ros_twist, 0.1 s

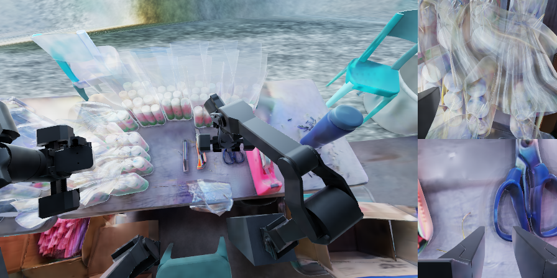R 308 -82 76, 5 -2 -100, -7 -100 2, 20. L 223 318 236, 21 8 -97, -96 -17 -22, 86. Camera 81 4 635, 44 -5 -89, -10 -99 0

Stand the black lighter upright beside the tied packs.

right_twist: {linear: {x: 0.009, y: 0.000, z: 0.050}, angular: {x: 0.03, y: -0.02, z: -0.09}}
right_gripper: {position: 0.052}
left_twist: {linear: {x: 0.000, y: 0.000, z: 0.000}, angular: {x: 0.00, y: 0.00, z: 0.00}}
left_gripper: {position: 0.086}
